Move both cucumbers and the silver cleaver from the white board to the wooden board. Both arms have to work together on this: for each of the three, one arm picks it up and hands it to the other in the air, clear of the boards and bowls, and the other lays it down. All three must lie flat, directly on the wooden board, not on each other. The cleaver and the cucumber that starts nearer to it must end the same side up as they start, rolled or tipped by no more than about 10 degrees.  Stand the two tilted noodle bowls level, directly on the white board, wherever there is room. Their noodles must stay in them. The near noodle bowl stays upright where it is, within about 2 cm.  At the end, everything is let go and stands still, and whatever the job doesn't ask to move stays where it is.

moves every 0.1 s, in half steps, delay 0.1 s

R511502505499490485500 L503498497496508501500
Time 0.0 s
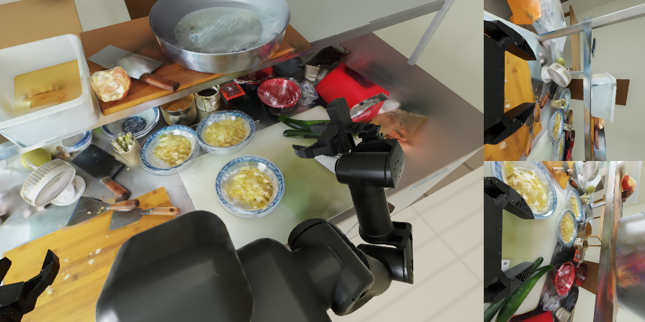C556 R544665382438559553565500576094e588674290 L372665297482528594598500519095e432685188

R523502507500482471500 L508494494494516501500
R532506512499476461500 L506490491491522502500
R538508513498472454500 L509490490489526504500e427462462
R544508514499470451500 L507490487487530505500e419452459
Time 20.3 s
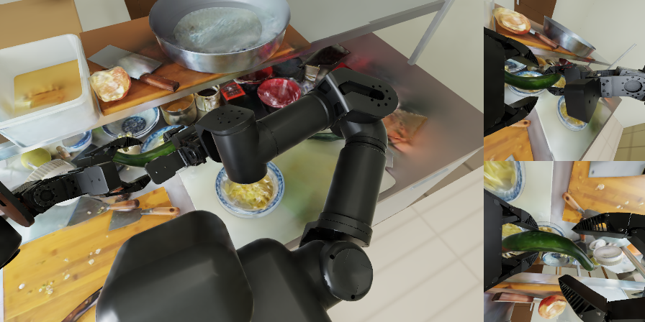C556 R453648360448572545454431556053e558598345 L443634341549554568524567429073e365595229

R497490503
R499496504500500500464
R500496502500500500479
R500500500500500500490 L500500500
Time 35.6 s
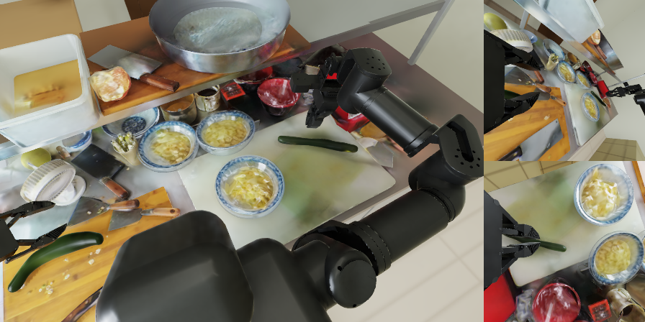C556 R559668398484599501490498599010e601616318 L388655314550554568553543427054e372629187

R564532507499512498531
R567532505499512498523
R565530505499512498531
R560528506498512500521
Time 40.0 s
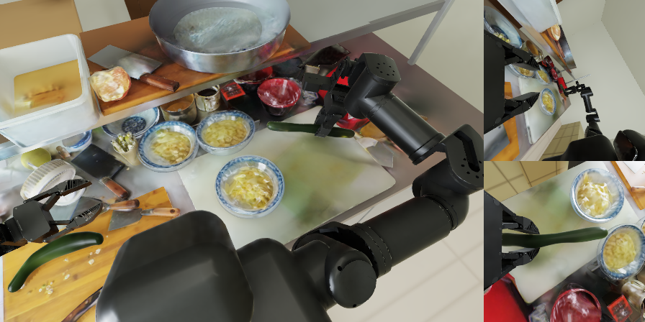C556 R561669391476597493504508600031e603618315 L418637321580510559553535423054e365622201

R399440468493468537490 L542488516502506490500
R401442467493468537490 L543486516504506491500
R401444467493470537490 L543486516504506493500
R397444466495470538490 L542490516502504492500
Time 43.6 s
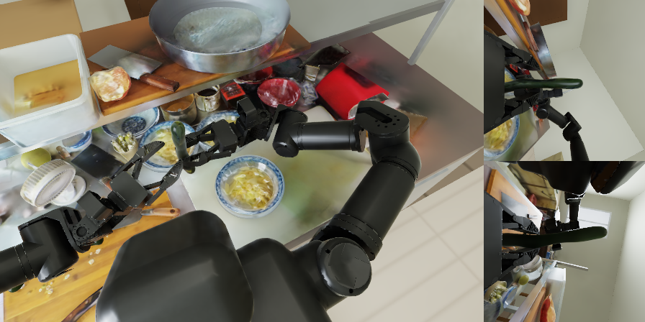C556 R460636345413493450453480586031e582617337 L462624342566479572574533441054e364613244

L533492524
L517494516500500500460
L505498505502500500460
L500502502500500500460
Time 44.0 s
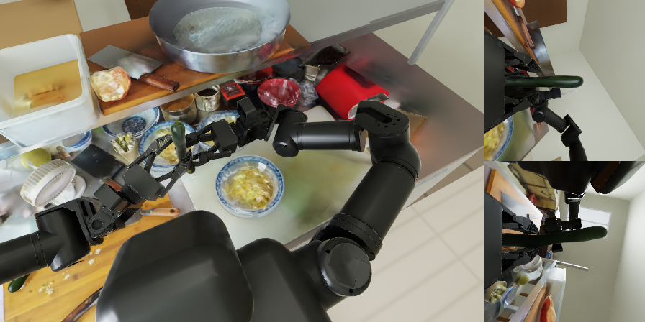C556 R460636345413493451453480586031e582617337 L467623345565478572575533443036e366612251

L500502500500500500473
L500502500500500500475
L500502500500500500475
L500500500500500502475
hold
R500502498500498500527
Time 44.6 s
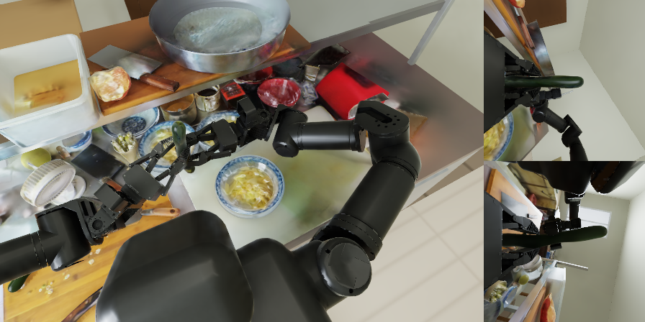C556 R460636345413493451453480586031e582617338 L467623345565478572575533443026e366612251

R500502498498498500527
R500502498498500500525
R500504500498502500511
R500506500
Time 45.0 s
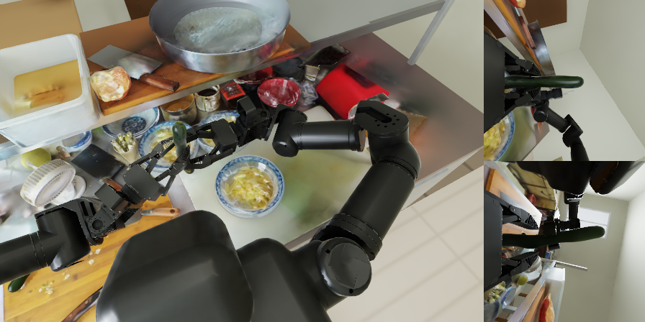C556 R460635345414493450452479586056e581617338 L467623345565478573575533443026e366612251

R500506500
hold
hold
R522502513
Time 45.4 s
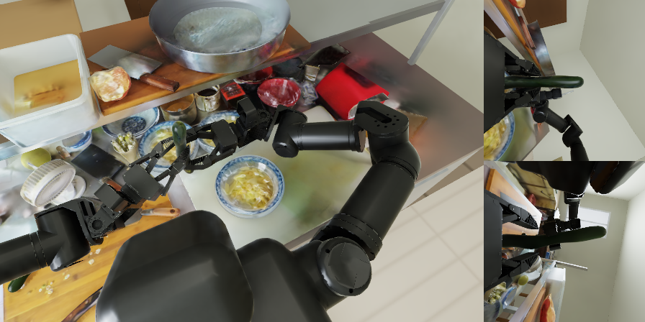C556 R460636345413493450453480586057e582617337 L467623345565478573575533443026e366612251

R543504526
R560506541502504499500 L485512486490502508490
R566508544505504495500 L469524472479502518490
R567514548515512487500 L453530463469500528490
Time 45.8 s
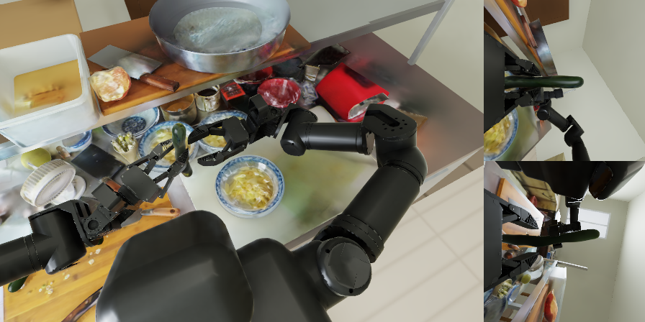C556 R469637350414494450452480585057e586617334 L465625344567485573573533440026e365610246

R562518549523518479500 L451532456466502531490
R557516546526520475500 L445528452466504533490
R551512538526518475500 L445532452466502533490
R547510536528518476500 L445528454466502533490
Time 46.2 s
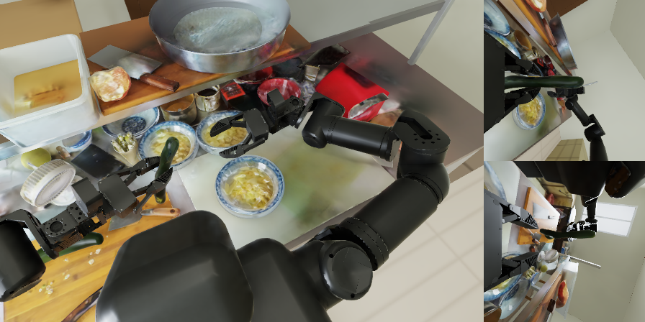C556 R482643359409516461458474587057e595617325 L455634335568520571564531430026e363604225

R545512535530518476500 L445530454466502533490
R543514537530516476500 L442532458466500533490
R542516539530514476500 L442536456466500533490
R540520540531512474500 L438544457466500533490
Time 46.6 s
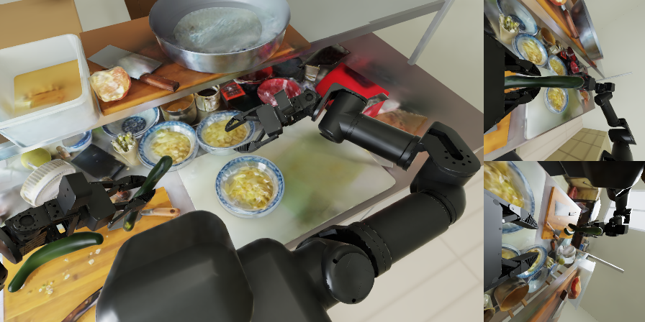C556 R491648367411540478462464585057e602619317 L444642324561553559556524421026e364599215

R538522540531510474500 L436550458466498533490
R534526541533506475500 L434562458464496533490
R534532541533504473500 L434570458464496533490
R529536542531500472494 L433578460464494531490
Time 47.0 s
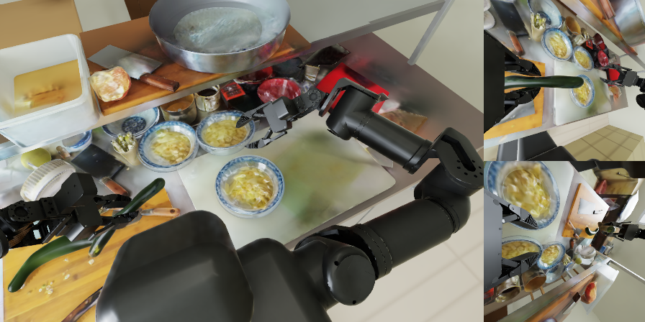C556 R500655376420560494459453578057e604620314 L432654314545579542552515416026e367592216

R525536543531498472494 L435582460467492529490
R522540546531496472492 L437588461469492526490e505486542
R522544546529494472495 L439592463472490524490e501494548
R520546546529492472494 L443592464472490524490
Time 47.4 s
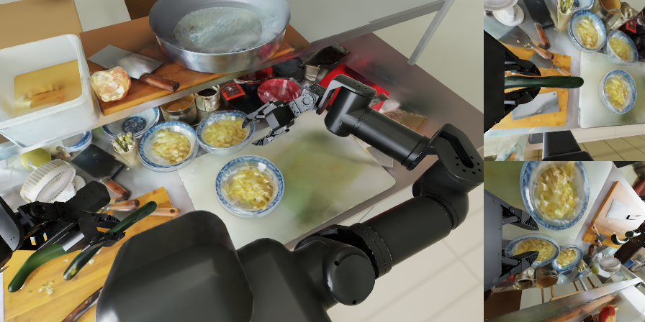C556 R506664385435575509447446565051e603619316 L419670306526593524554507416026e369586223

R521548544529494474500 L443590462472490524490
R516542537524494477495 L457584472478492517490
R514536528519496482500 L472578479485494511490
R507518516509498490500 L486564489493498504490
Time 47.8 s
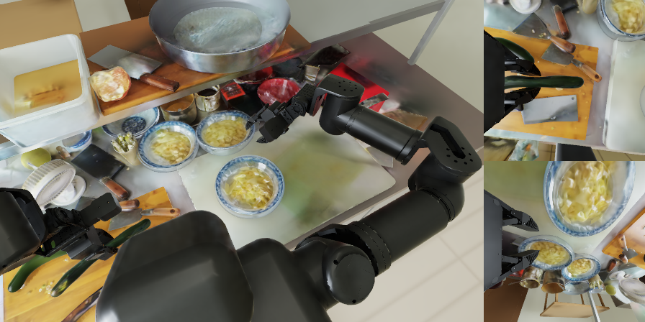C556 R510673393449583521434446552045e601617319 L410687301511599510558502418026e370585234

R501506502 L496552493
L494540499
L495536497
L496522499
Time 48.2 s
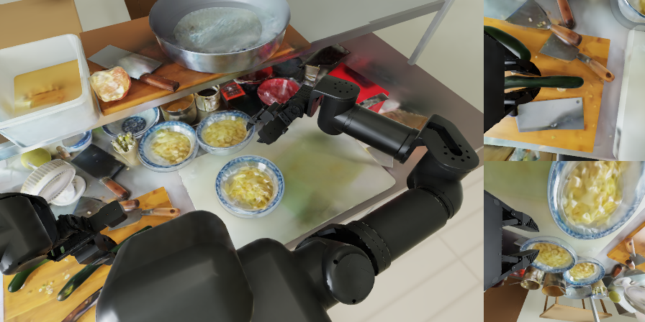C556 R510674394451584523432447551044e600617320 L409696300511599509558501419026e369588238

L497510497
L496502499
L496502499
L496502499
L496502501
L496502499
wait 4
R488520507501500502500 L500500500500500500517
R476540513 L500500500500500500517
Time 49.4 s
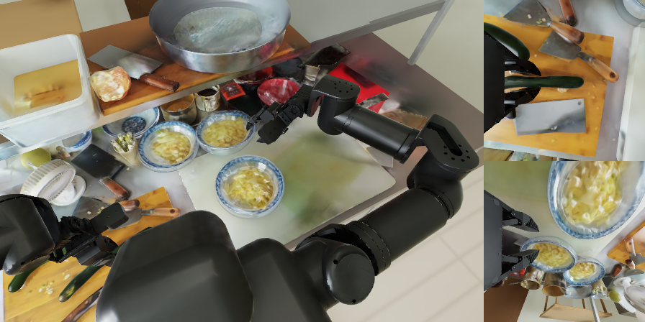C556 R510674395451584523433446550044e600617320 L409698300510599508558501419027e369589239

R479552510 L500500500500500500515
R482548508 L500500500500500500506
R482544508 L497466497
R482544508 L493434494
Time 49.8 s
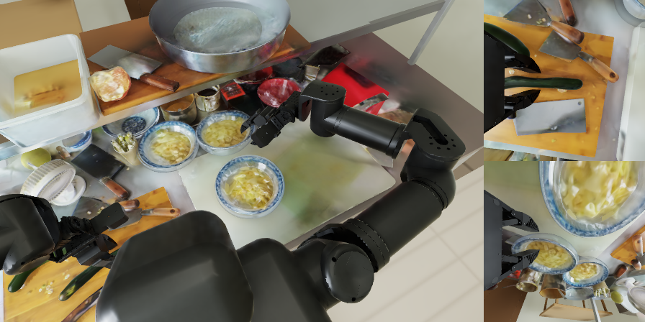C556 R505682398450583524433445550044e596615324 L408697299510599508558500419041e369589238

R491528504500500500460 L479410493502500500507
R500514500500500500460 L466406486500500500507
R502506499500500500465 L435408479502500500521
R502506499500500498485 L413414470502500500518
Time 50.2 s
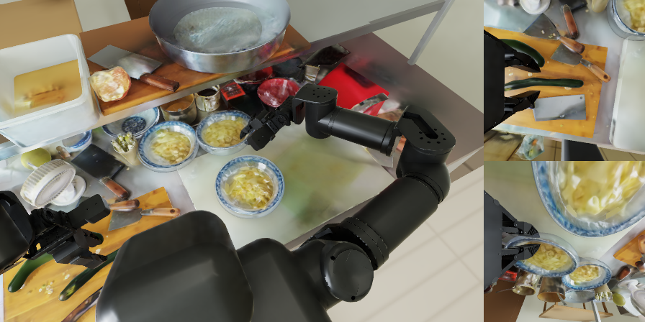C556 R502686399450583524433445550012e594615327 L402680296510599507558500418048e369586226

R502506499499500498492 L406420462502498499528
R502506499499500498492 L408420462502498499520
R502506499498500500492 L425434468502498499523
R503506497 L437444477502498500515e502540449
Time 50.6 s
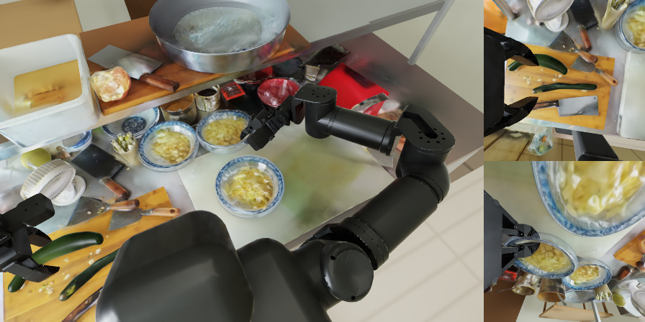C556 R502686399450583524433445550008e594615327 L384664289510599507558500418077e368593206

R502506499 L468470488502498500509e500526475
R502504499 L492490498
R502504499
R502504499
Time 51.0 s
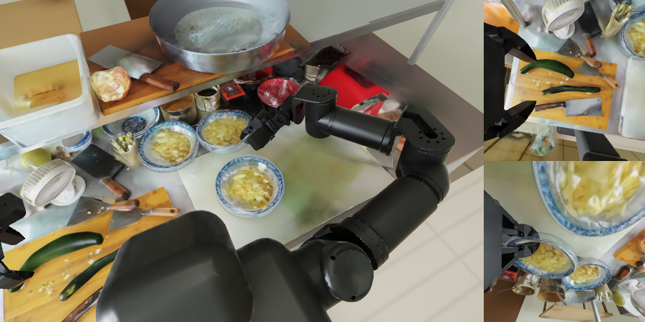C556 R502686399450583524433445550008e594615327 L378659287509599508559501419089e369597200

R502504499
R502504499
R502504499
R500504498
R500504498
R502504499
R502504499
R500504498
R500504498
R520494494500500498492
R539486493
R554470496512500501492
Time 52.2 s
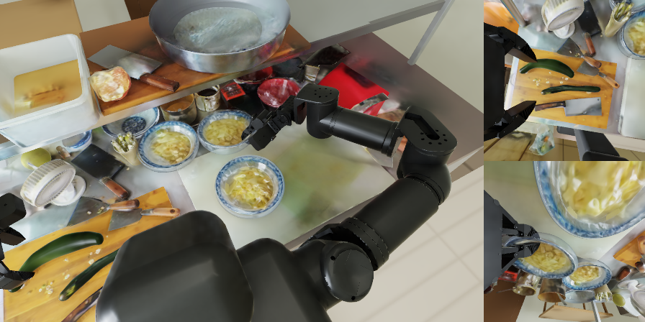C556 R505686398450583523433446550008e596616325 L378659287510599508559501419089e369597200

R557458501524500503492
R564448498525500506492
R564438496525498508492
R576444491519500508492
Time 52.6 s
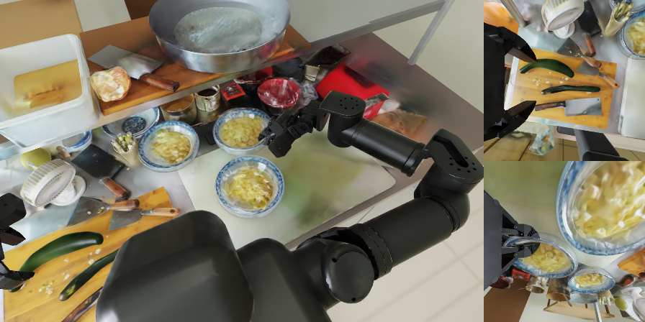C556 R520683396451581532432441545008e605621312 L378659287510599508559501419089e369597200

R588456483513500507492
R595464481509500504492
R602466485509500504492
R603468481509500504492
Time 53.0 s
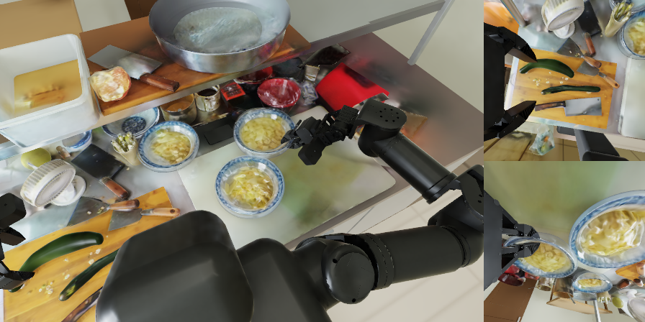C556 R539680390450579535433439541008e611628296 L378659287510599508559501419089e369597200

R603472479507502504492
R602476474505502503492
R601478472505502503492e502524457
R597478471505502503492e501524461
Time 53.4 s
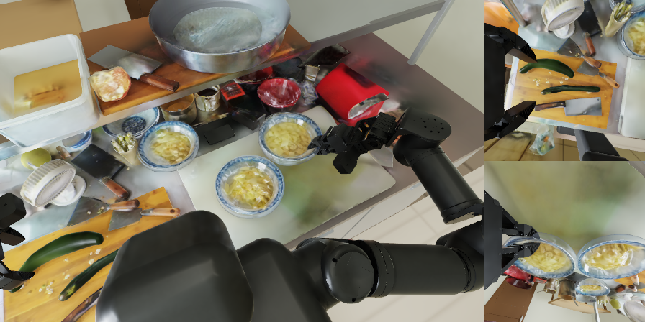C556 R561679382450579535432439541008e613632285 L378659287510599508559501419089e369597200

R590476474509502506492
R585476470509502506492
R585480468507502504492
R584482466505502503492
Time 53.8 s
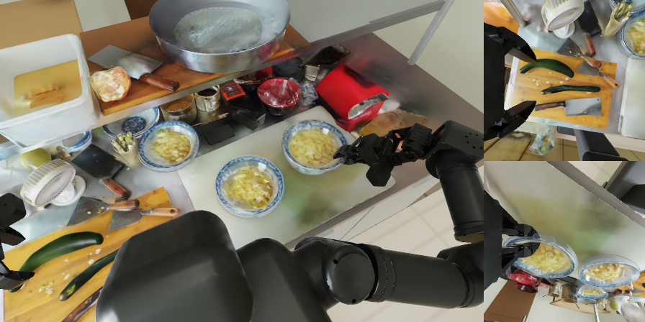C556 R580680373449578536433438541008e613635279 L378659287510599508559501419089e369597200

R584484464505502503492
R582484464507502504492
R578484465507502504492
R571486469507502504492
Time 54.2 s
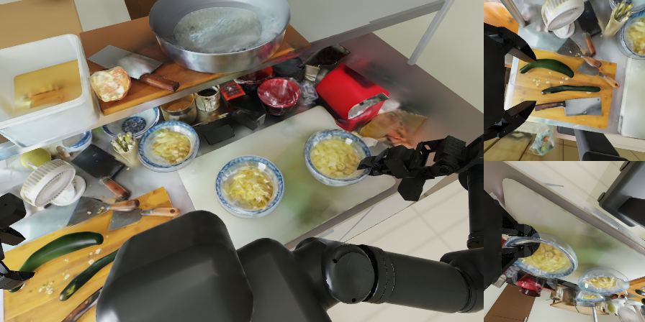C556 R598681363450579535433439541008e613633276 L378659287510599508559501419089e369597200

R565486476507502504492
R553486484507502506492
R554486478e510404494
R543502481e505440497
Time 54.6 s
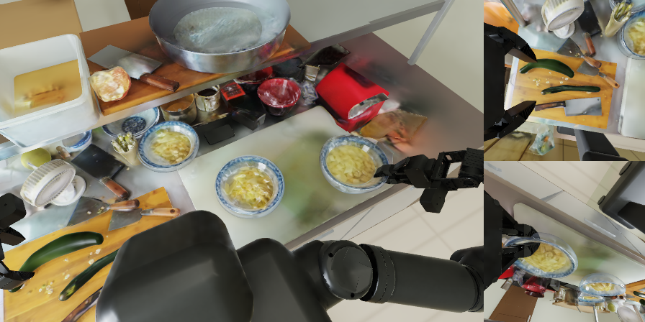C556 R609682357449578537434437541008e614627276 L378659287510599508559501419089e369597200

R527512492e503472497
R503512505
R487508511507498504492
R489498514507498504492
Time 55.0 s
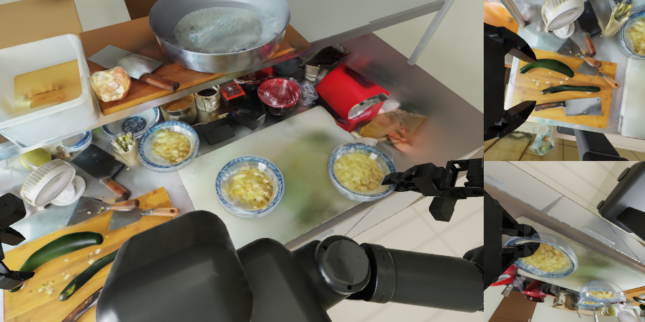C556 R614687354449578537434438542008e615621276 L378659287510599508559501419089e369597200

R493494511e500488500
R493492511e500484500
R494492509
R494492509
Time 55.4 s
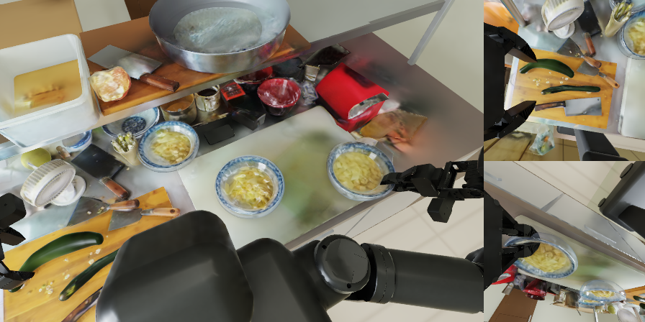C556 R614688354449577538435436541008e615620275 L378659287510599508559501419089e369597200

R494490509
R494492507
R495492505
R497494505
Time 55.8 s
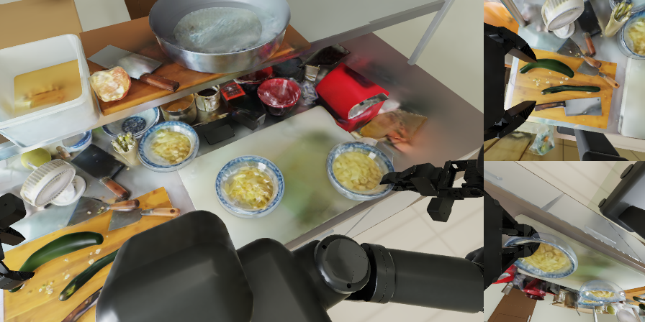C556 R613687354449577537434437540008e615620275 L378659287510599508559501419089e369597200

R499494506
R499496504
hold
hold
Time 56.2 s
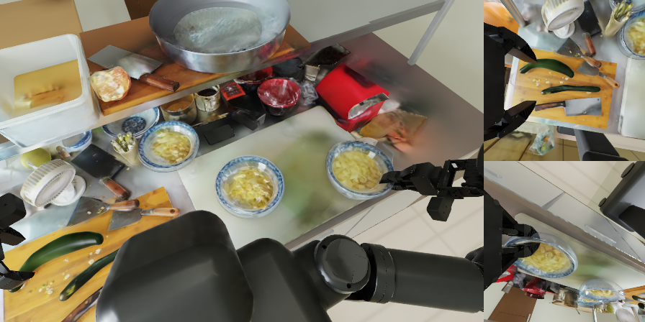C556 R613687355448577538434436539008e615620276 L378659287510599508559501419089e369597200

hold
R500498500500500500526
R500498500500500500526
R502502499498500500522
R503506497499500498509
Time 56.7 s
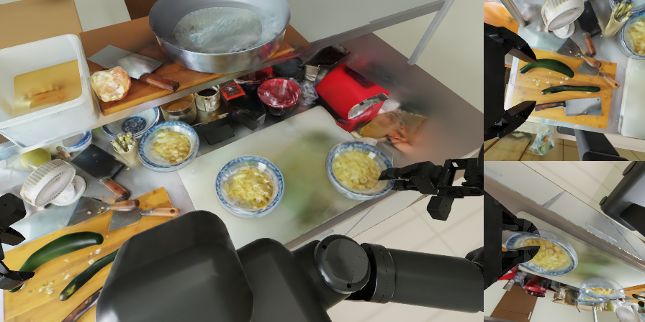C556 R613686356448576539435435539028e615620275 L378659287510599508559501419089e369597200

R501506494
R501504496
hold
hold
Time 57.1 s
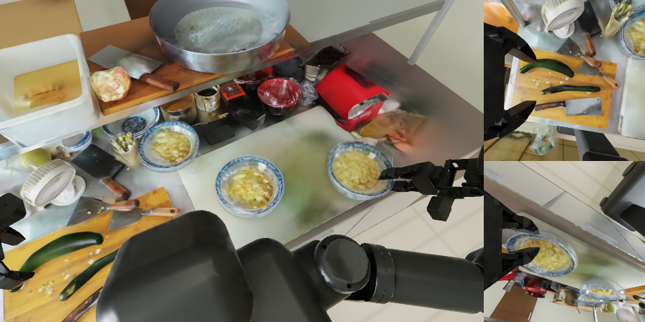C556 R613686355448576539434436539033e615620275 L378659287510599508559501419089e369597200

R518478484
R535452473
R531428474
R518422473500498500500
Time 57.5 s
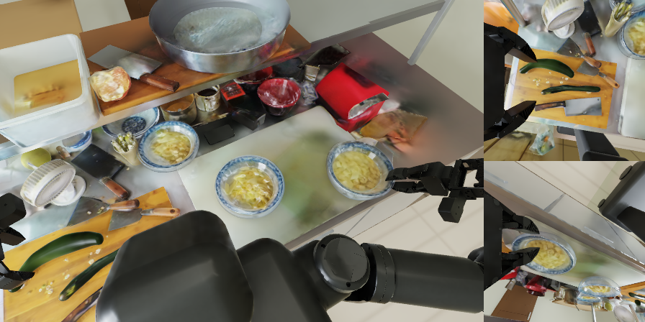C556 R617680352448576538434436539033e615616275 L378659287510599508559501419089e369597200

R457446490498490500500e493424486
R403474510497484497500
R376488514496482499500
R376490512496484501500
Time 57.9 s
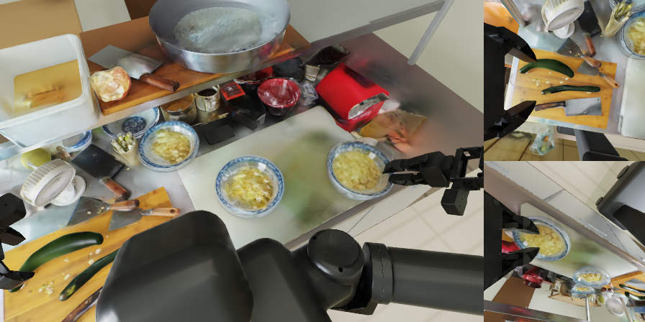C556 R605670352445576535432435535033e613604273 L378659287510599508559501419089e369597200

R374490514498484501500e487448503
R373488516498482501500e489456512
R371490515498484500500
R370490519500486500500
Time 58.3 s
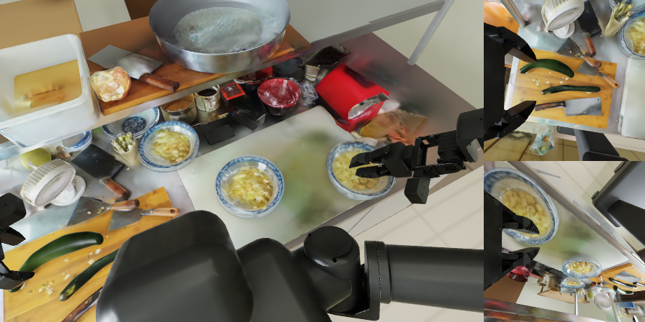C556 R580667356441576528430435529033e611595273 L378659287510599508559501419089e369597200

R367494516498486501500
R368498519498488501500
R368502521500492502500
R368504521500494502500e505522540
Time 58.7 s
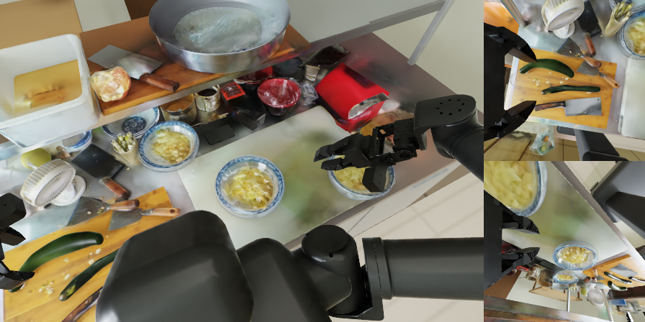C556 R554666362439575524429434524033e610593279 L378659287510599508559501419089e369597200

R368508519e506534546
R366506520
R368510521499500504500
R368516521499502504500
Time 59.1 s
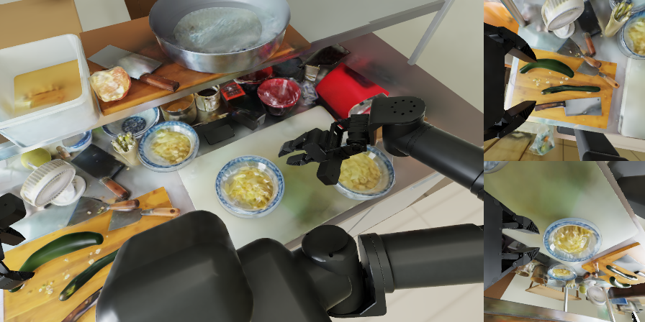C556 R529668367438575523429434524033e610599290 L378659287510599508559501419089e369597200

R372520520500506502505
R370522519500506502505
R371526517499506504506e471576592
R372528520499508504500
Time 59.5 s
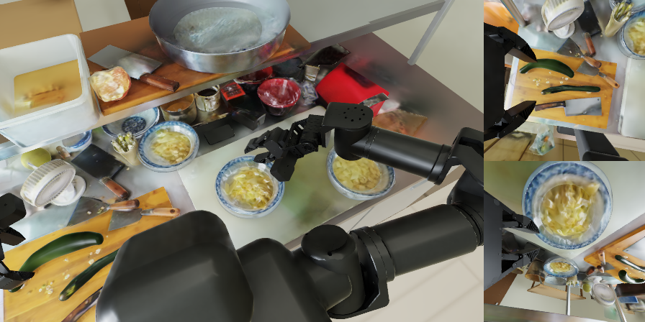C556 R504673373439575527431433529037e607609306 L378659287510599508559501419089e369597200

R374526520500510502500
R374526522500510502500
R374524520499510504500
R380528523500510502500
